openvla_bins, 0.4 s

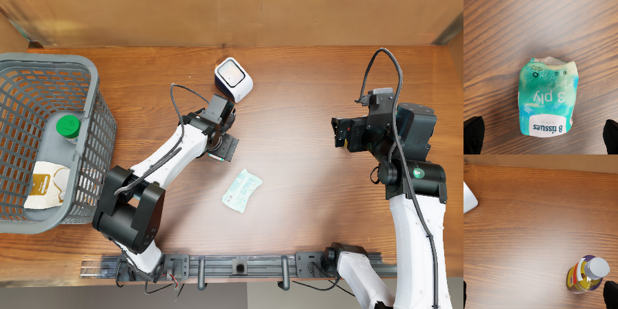R 294 -82 692, -8 -50 86, 99 -9 4, 95. L -44 -30 882, 9 10 99, 92 37 -12, 81. Camera 896, 0 -33 -95

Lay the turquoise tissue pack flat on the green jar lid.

128 128 128 128 128 128 251 128 128 128 128 128 128 208
